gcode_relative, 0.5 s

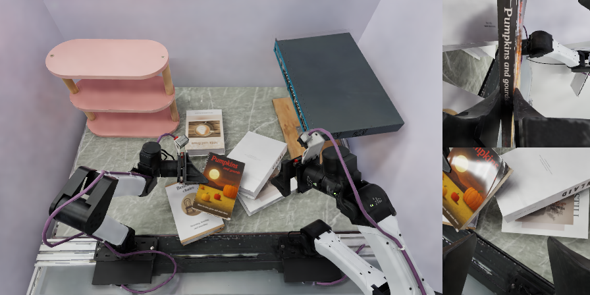R 151 -194 273, 65 51 -56, 48 -85 -22, 81. L 196 45 147, 6 -99 -15, -25 -16 96, 12. Camera -179 8 966, 52 -2 -85, -2 -100 2

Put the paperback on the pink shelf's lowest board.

T1 G91 G1 X0.0 Y0.0 Z0.0 A0.0 B0.0 C0.0 S79.7
T2 G91 G1 X38.5 Y49.2 Z-0.6 A-1.1 B3.7 C16.9 S0.0
